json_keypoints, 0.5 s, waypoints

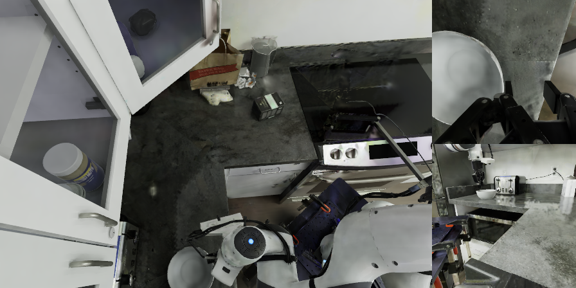R 294 381 115, 7 16 -98, -42 -89 -17, 43. Camera 291 417 1031, 35 -30 -89, -64 -77 0
{"arm": {"points": [285.9, 361.7, 233.2, 307.4, 408.9, 120.5, 281.0, 352.7, 109.5]}}

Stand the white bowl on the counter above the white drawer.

{"arm": {"points": [280.2, 391.3, 220.7, 301.2, 441.2, 109.1, 277.4, 384.2, 96.8]}}
